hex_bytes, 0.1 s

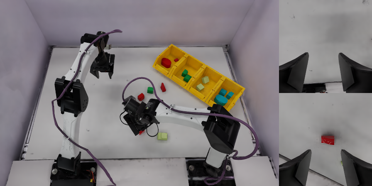R 12 885 332, -22 94 26, 79 2 61, 57. L -173 821 586, 4 98 18, 100 -3 -4, 60. Camera 952, 1 86 51, 100 -1 0

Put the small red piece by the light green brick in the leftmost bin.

7F77FD8108007F980465C8058018028008008005D7
